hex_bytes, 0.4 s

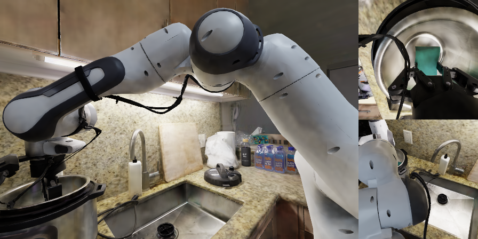R -370 249 417, 2 100 5, -75 -2 66, 59. Camera 541, 0 -1 100, 100 3 0

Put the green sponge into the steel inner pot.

7FD8028F080D7FC805C6B
